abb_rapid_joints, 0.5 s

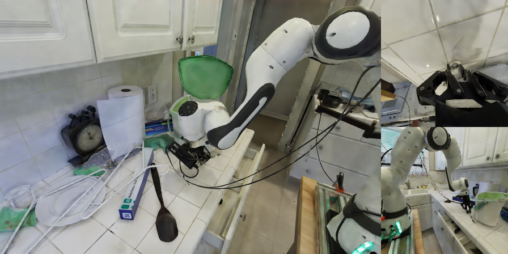R joints -20 35 21 -115 -54 134 149, 577 -62 16, -2 -38 -92, 96 -27 8, 31. Camera 313 559 586, 40 -77 -50, -86 -50 7
MoveAbsJ [-20.0,35.4,20.7,-114.6,-53.8,134.0,149.2], vmax, fine, tool0;
g_MoveTo 30.8;

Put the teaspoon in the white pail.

MoveAbsJ [-20.7,30.7,21.8,-116.9,-50.8,132.6,146.5], vmax, fine, tool0;
g_MoveTo 0.5;
